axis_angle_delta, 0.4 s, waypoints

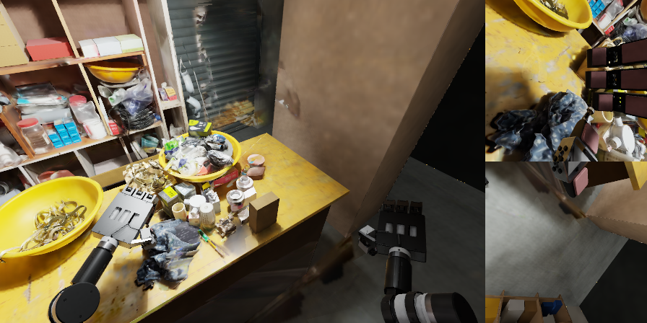R 517 -473 144, 76 18 -62, 19 -98 -6, 117, tips -37 85 167, 69 210 227, 67 239 202, 64 257 170. L 598 305 162, 41 -71 -58, -86 -51 1, 29, tips -21 -99 155, -25 -131 148, -38 -147 121, -39 -166 96. Base. Camera 112 -4 816, 78 -2 -62, -3 -100 0

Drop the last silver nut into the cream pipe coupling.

right position: 0.0 0.0 0.0; thumb: -0.1 0.0 -0.1; middle: 0.0 0.0 0.0; ring: -0.1 0.0 0.0
left position: 1.1 -0.4 0.1; gripper: 2.9; thumb: 0.0 0.0 -0.1; index: 0.0 0.0 0.0; middle: 0.0 0.1 0.0; ring: 0.0 0.0 0.0
base: 0.0 0.0 0.0
